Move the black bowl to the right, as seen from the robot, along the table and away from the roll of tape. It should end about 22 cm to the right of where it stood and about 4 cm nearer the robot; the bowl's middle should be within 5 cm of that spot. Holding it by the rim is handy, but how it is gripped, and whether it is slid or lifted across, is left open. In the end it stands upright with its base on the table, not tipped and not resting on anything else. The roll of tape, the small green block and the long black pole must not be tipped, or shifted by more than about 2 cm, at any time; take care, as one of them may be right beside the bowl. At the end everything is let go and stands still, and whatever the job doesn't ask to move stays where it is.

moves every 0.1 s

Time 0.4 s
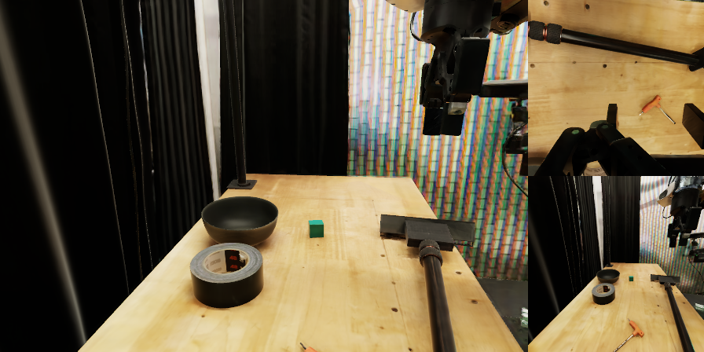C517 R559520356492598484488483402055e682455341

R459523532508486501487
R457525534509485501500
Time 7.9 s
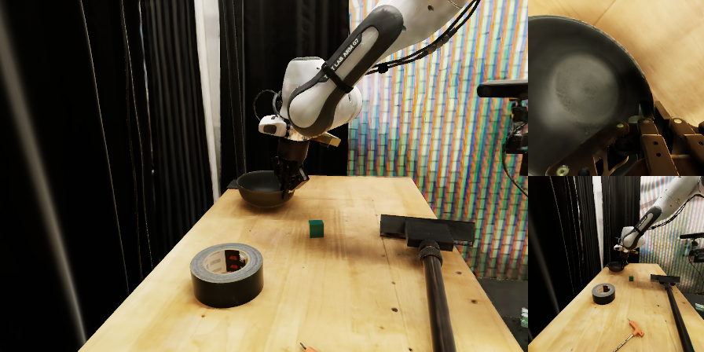C517 R514576454486597520556525421004e601457373

R500502500
R500502500
R500501500500500500540
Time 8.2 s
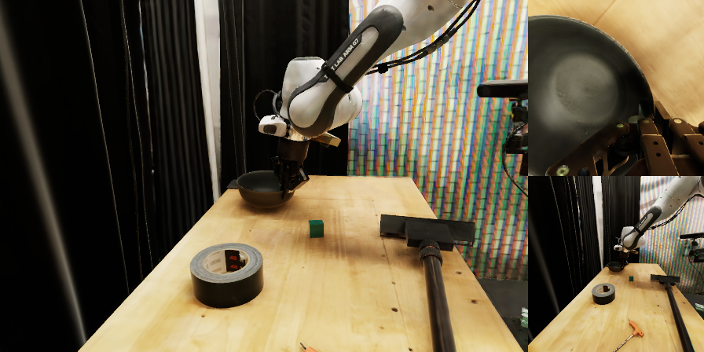C517 R514576454486597520556525421005e601457373

R501500500500500500540
R501499500500500500540
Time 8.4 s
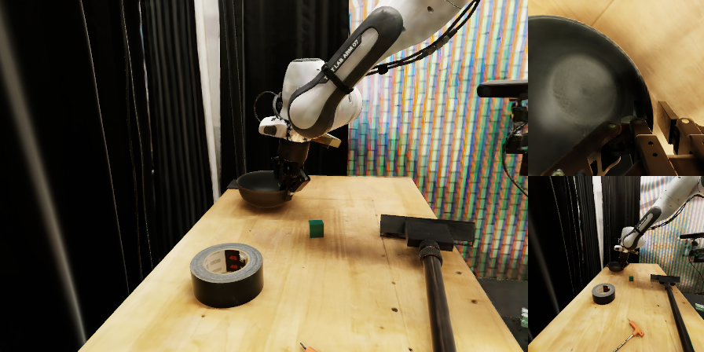C517 R515576454486597520557525421019e601457373

R499496501500500500531
R500489499500500500522
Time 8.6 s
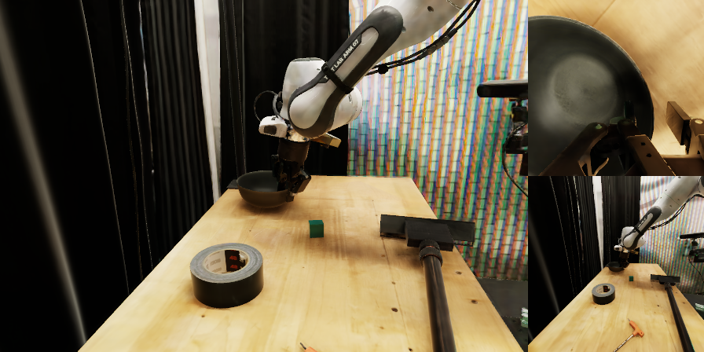C517 R515576454486597520557525421036e601457373

R502483497500500500514
R505467493500500500505
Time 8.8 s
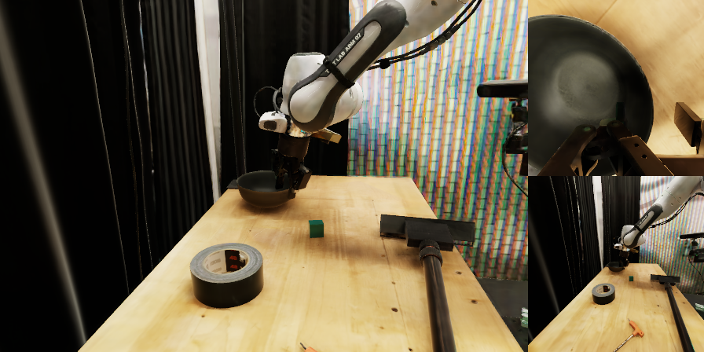C517 R515572453486597520557525421046e604455371

R508458490
R508453490
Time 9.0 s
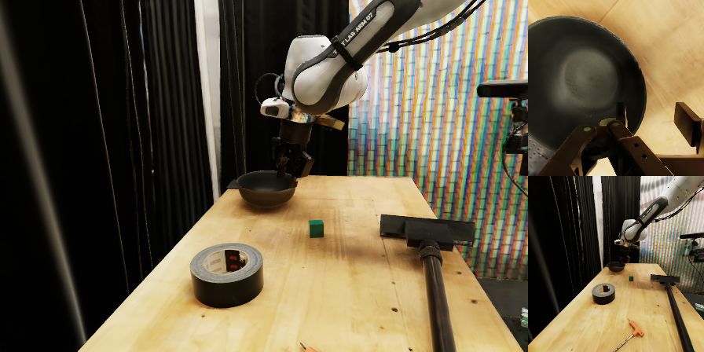C517 R516563451485597520557525421046e608452369

R508457490
R506470494
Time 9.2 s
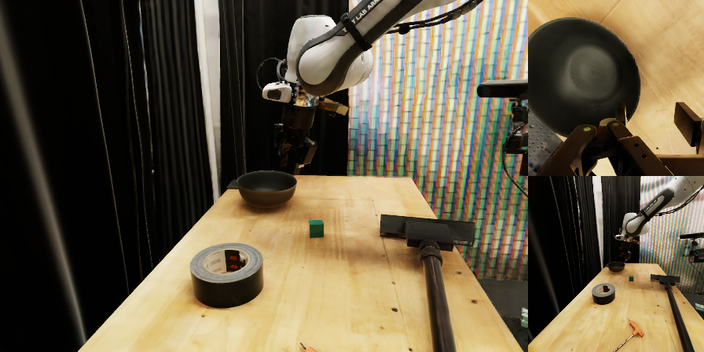C517 R518555449485597520557525421046e613450366

R504478495
R502490499
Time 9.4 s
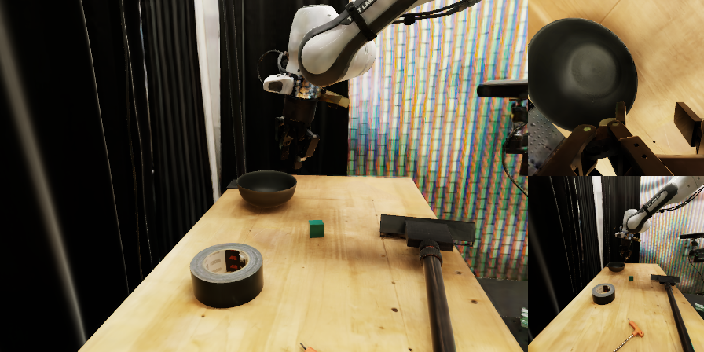C517 R518551449486597520557525421046e615449365

R501496500
hold
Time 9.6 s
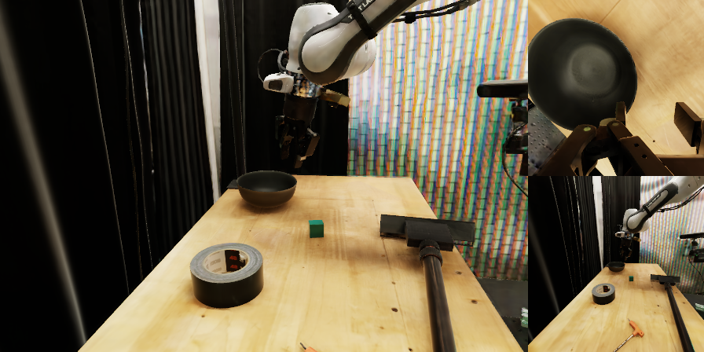C517 R518551449486597520557524421046e615449365

hold
R500498501
R500498501
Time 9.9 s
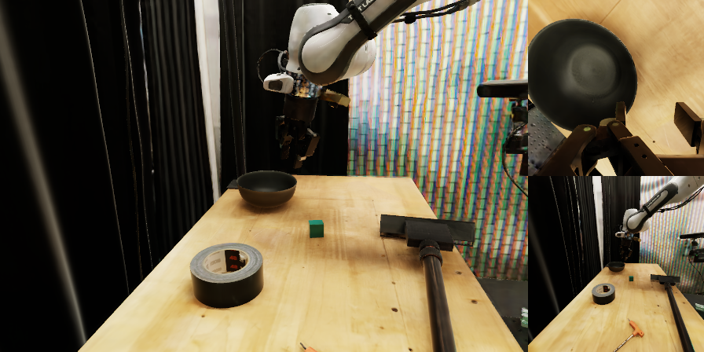C517 R518551449486597520557525421046e615449365

hold
hold
